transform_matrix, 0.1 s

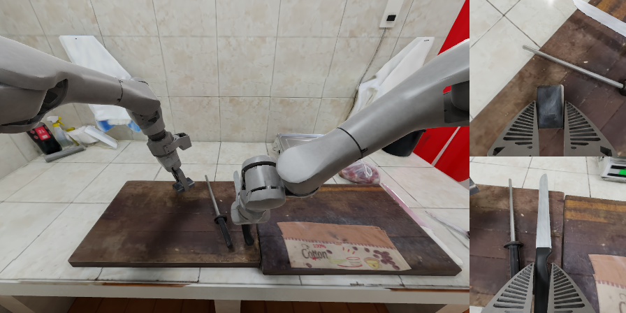R 471 -9 126, 46 4 -89, 9 -100 0, 28. L 651 241 128, 14 -16 -98, -74 -67 0, 50. Base. Camera 54 28 643, 84 0 -54, 0 -100 0
right matrix: 0.882 0.088 0.462 0.471 0.080 -0.996 0.037 -0.009 0.464 0.004 -0.886 0.126; gripper: 0.028
left matrix: 0.653 -0.745 0.139 0.651 -0.728 -0.668 -0.156 0.241 0.209 0.000 -0.978 0.128; gripper: 0.050
base: 0.000 0.000 0.000

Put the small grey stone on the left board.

right matrix: 0.883 0.085 0.462 0.471 0.076 -0.996 0.038 -0.008 0.464 0.001 -0.886 0.125; gripper: 0.000
left matrix: 0.653 -0.745 0.139 0.651 -0.728 -0.668 -0.155 0.241 0.208 0.000 -0.978 0.126; gripper: 0.009
base: 0.000 0.000 0.001
